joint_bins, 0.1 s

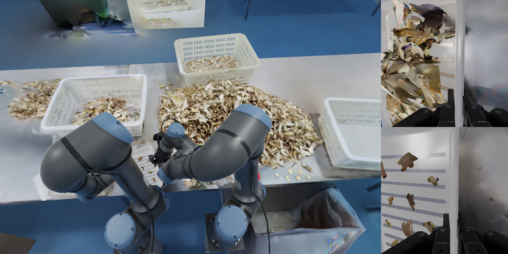R joints -43 -106 -134 -16 111 34, 346 109 27, -10 41 -91, 24 -88 -42, 10. L joints -49 -105 -148 8 113 49, 330 462 25, 3 55 -84, -4 -84 -55, 10. Camera -137 -44 1069, 57 -4 -82, -7 -100 0

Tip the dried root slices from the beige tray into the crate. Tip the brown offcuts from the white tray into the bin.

128 128 128 128 128 128 0 128 128 128 128 128 128 0
